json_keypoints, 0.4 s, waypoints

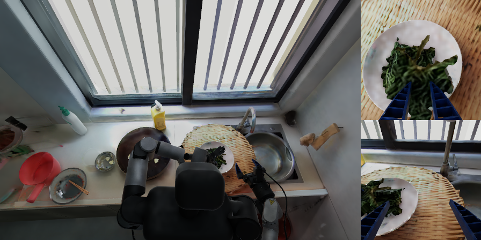R 313 -355 149, 93 24 -28, 25 -97 -1, 102. L 342 -175 107, 33 -44 -84, -82 -58 -2, 30. Camera -99 30 1244, 55 1 -84, 2 -100 1
{"right": {"points": [201.8, -384.8, 182.7, 297.8, -296.3, 149.7, 328.5, -414.6, 148.3]}, "left": {"points": [302.7, -122.0, 207.5, 321.7, -189.2, 106.8, 362.6, -160.5, 107.7]}}

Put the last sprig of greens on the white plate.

{"right": {"points": [201.7, -384.9, 182.6, 297.6, -296.4, 149.4, 328.5, -414.6, 148.2]}, "left": {"points": [295.4, -154.8, 150.5, 319.2, -221.3, 51.0, 354.1, -194.3, 51.1]}}
